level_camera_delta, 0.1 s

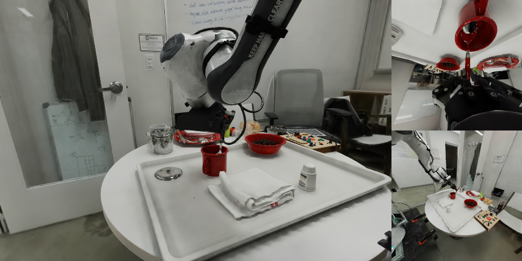R 87 166 645, 41 67 62, -85 3 52, 15. Camera 319, -1 26 96, 100 3 0

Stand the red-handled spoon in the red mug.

R492517500501500503486
